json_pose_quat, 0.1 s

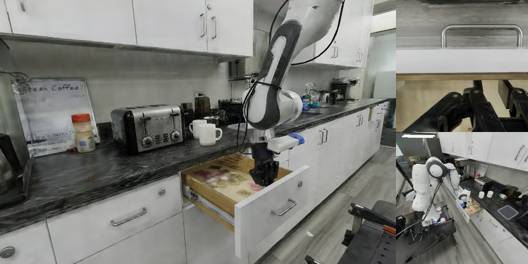R 422 -58 -93, -19 1 -98, 2 100 1, 26. Camera 88 477 248, 78 -59 -21, -61 -79 -5
{"arm": {"position": [0.422, -0.058, -0.093], "rotation": [0.096, -0.010, -0.995, -0.005], "gripper": 0.026}}

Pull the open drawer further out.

{"arm": {"position": [0.330, -0.058, -0.081], "rotation": [0.108, -0.005, -0.994, -0.001]}}
